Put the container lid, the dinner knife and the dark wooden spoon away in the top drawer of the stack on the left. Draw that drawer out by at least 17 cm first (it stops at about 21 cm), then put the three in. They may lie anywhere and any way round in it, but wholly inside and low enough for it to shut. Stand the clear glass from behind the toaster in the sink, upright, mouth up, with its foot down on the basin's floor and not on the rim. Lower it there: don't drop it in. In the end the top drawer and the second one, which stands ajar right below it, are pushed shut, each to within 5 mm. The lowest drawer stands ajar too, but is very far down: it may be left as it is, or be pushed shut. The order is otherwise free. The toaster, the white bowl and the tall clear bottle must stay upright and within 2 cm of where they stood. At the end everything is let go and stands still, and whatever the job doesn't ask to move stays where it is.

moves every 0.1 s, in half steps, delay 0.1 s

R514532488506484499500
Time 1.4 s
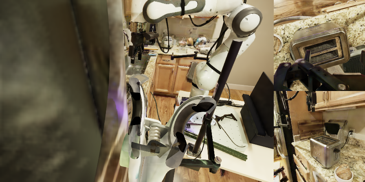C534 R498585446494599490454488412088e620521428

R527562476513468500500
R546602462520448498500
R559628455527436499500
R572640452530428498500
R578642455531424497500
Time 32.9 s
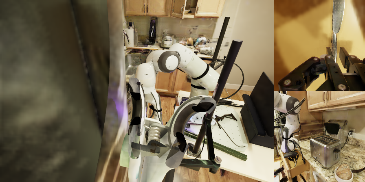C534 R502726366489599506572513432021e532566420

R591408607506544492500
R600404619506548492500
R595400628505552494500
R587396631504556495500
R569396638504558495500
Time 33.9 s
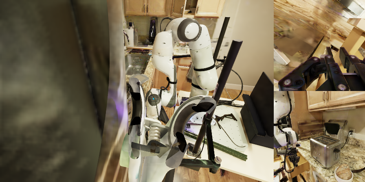C534 R526698416506598521515520403021e559533437

R509410648509554505500
R508410650511552506500
R505408650512552507509
R503406649511552509509
R501402649511554512515
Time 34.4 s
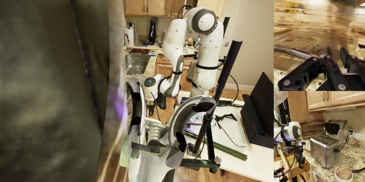C534 R528684445513596524478527406030e579523439

R499400648511554512507
R500398646510556513517
R498396642507556513511
R497396641506556515522
R492394640506556515513
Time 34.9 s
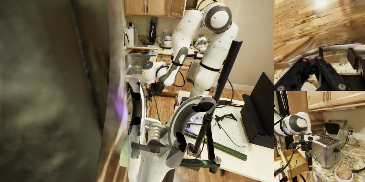C534 R531668473517595527443532424049e595519436

R482398644507558516524
R475404646507562516514
R461424648508568519520
R449444649508570519512
R431474647508572519513
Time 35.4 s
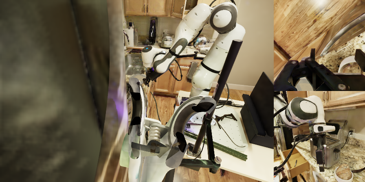C534 R531651500518595527414528457079e600519436

R416500646507574516508
R397532643507574516507
R386556645507574516500
R376576644507572516500
R371588645509570515500
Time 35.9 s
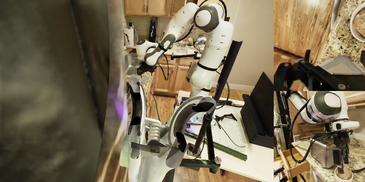C534 R519652523518595525402518504088e587523449

R367594647510570516500
R364596647513570516500
R368594642513566516500
R372590633512564514500
R387578612508554512500
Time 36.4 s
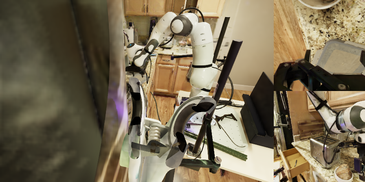C534 R501666546519595525412505547088e567535468

R399566593507546511500
R424546562503528505500
R444530537500516503500
R461518517499508502500
R470512509
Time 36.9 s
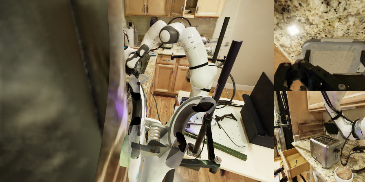C534 R492673557520595525422500563088e557547476

R475510506
R479510504
R482512503
R487510503
R493508502
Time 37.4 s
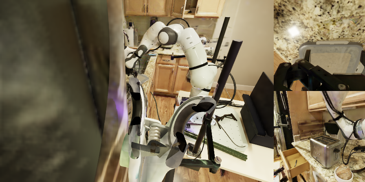C534 R489674558520595524424500565088e555549476

R497502503
hold
R503496500
R504496498
R503496497
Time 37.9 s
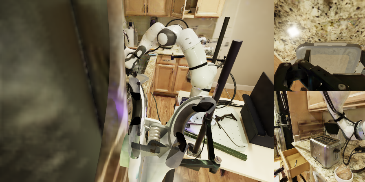C534 R488674558520595524423500564088e554551477

R503498497
R503498497
R503498497
R503498497
R503498497
R509516502
R515536504500498500500
R521558509
R522576515
R515574517
R509564518502496504500
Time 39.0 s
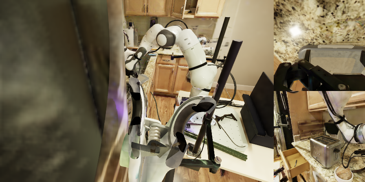C534 R492681559522595522423503564088e553553478

R502548517503496505500
R497538516503496505500
R497532516503496505500
R496532517503496505500
R495526516503496505500
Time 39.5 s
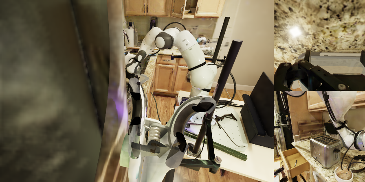C534 R493687560521595522423502564088e551556480

R496522515
R496522512
R496522512
R496522512
R497522510
R500520510502498501460
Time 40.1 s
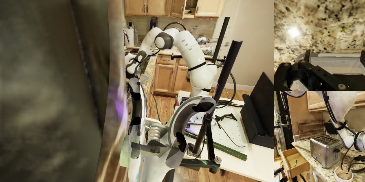C534 R493688560520595523423501563088e551556481

R501516508502498501460
R498506506503498500460
R496496505502500501460
R495496503502500501460
R496496502502500501460
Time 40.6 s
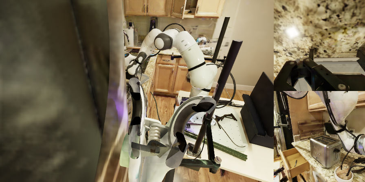C534 R493691561520595523422501562077e551558481

R496496502
R496496502
hold
hold
R498476499
R500456500
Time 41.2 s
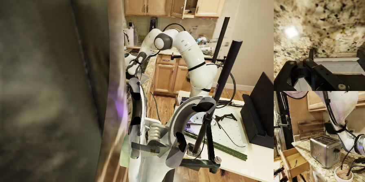C534 R493690562519595524422500562077e551557481

R507426488
R516400474
R532380451
R547370425497502495490
R555382416495502493490
